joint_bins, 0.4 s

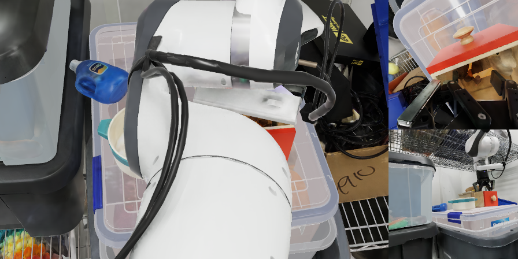R joints 3 25 -16 -80 1 110 9, 695 -140 325, 7 -11 -99, 37 93 -8, 55. Camera 146 -5 1009, 61 -4 -79, -6 -100 0

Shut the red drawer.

126 86 131 68 140 193 106 156
